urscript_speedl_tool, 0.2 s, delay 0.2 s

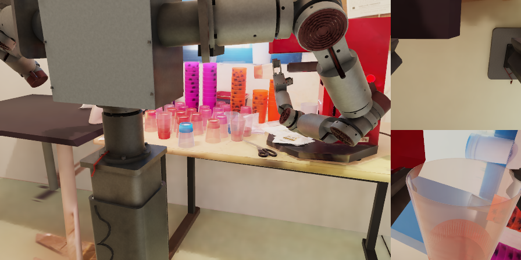R 336 141 1282, 10 -34 93, 21 92 32, 72. L -503 272 1239, -2 100 -3, 94 1 -34, 82. Camera 456, 0 30 95, 100 1 0

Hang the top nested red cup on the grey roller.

speedl(in_tool([0.019, -0.007, -0.002, 0.02, -0.01, 0.04]), a=5) # right
rq_move(52) # right
speedl(in_tool([0.000, 0.000, 0.000, 0.00, 0.00, 0.00]), a=5) # left
rq_move(2) # left
